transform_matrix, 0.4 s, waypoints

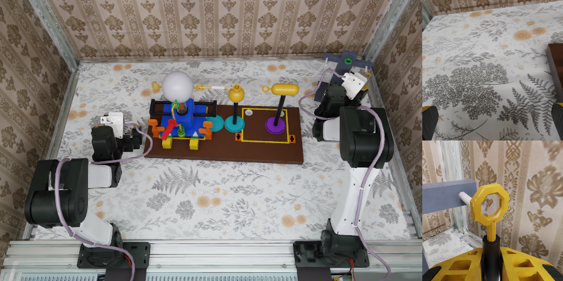R 496 -455 138, 64 -77 -3, -77 -64 2, 11. L 385 327 76, 90 9 -43, 5 -99 -10, 93. Camera -171 2 959, 50 3 -87, 0 -100 -3
right matrix: 0.037 -0.770 0.637 0.496 -0.009 -0.638 -0.770 -0.455 0.999 0.023 -0.030 0.138; gripper: 0.011
left matrix: 0.434 0.049 0.899 0.385 -0.067 -0.994 0.086 0.327 0.898 -0.098 -0.428 0.076; gripper: 0.093

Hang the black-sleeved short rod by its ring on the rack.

right matrix: -0.030 -0.769 0.638 0.506 -0.061 -0.636 -0.769 -0.455 0.998 -0.062 -0.028 0.135; gripper: 0.000
left matrix: 0.433 0.049 0.900 0.385 -0.067 -0.994 0.086 0.327 0.899 -0.098 -0.428 0.076
